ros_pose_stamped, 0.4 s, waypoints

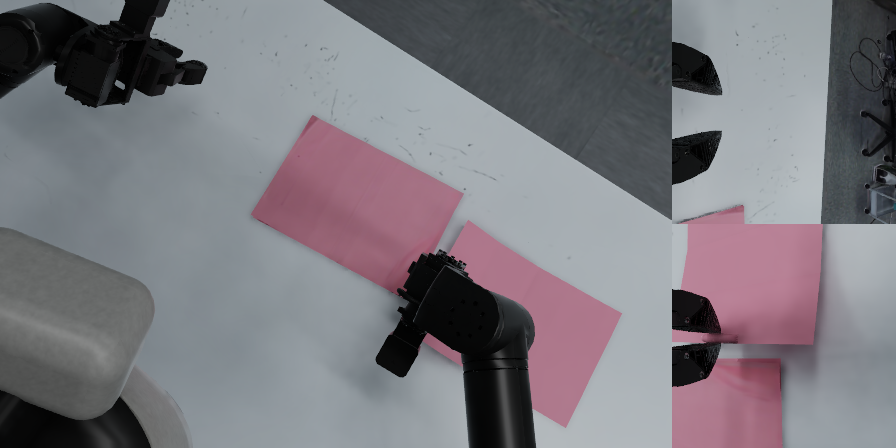R 463 -238 55, 33 2 -95, -9 100 -1, 8. L 499 275 152, 58 4 -82, 6 -100 -1, 36. Camera 170 -241 1215, 22 16 -96, 58 -82 0
right_pose: {position: {x: 0.4628, y: -0.2377, z: 0.0550}, orientation: {x: -0.043, y: 0.985, z: 0.004, w: 0.166}}
right_gripper: {position: 0.0083}
left_pose: {position: {x: 0.4988, y: 0.2749, z: 0.1516}, orientation: {x: -0.953, y: -0.025, z: -0.302, w: 0.013}}
left_gripper: {position: 0.0362}

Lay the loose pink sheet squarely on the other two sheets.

right_pose: {position: {x: 0.4809, y: -0.1670, z: 0.1280}, orientation: {x: -0.051, y: 0.984, z: 0.010, w: 0.169}}
right_gripper: {position: 0.0000}
left_pose: {position: {x: 0.4987, y: 0.2749, z: 0.1516}, orientation: {x: -0.953, y: -0.026, z: -0.303, w: 0.013}}
left_gripper: {position: 0.0354}
